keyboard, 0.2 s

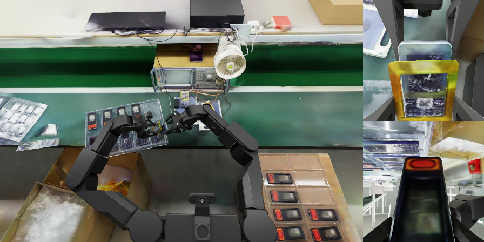R -103 962 611, -85 48 -21, 24 0 -97, 53. L -161 950 597, 74 65 19, 25 -1 -97, 53. Camera 1860, -2 83 56, 100 3 0

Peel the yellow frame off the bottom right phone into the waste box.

R> a1 x11 L> a21 f11 s20 k1 q2 j3 x3
